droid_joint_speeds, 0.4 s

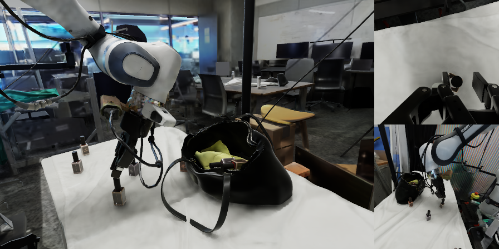R joints 2 15 3 -121 9 108 12, 434 74 104, -49 11 -87, 23 97 0, 36. Camera 317 -473 397, 51 80 -32, 83 -55 -4

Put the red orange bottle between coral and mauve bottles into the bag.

[0.00, 0.04, 0.00, -0.01, 0.00, 0.05, -0.01, 0.58]
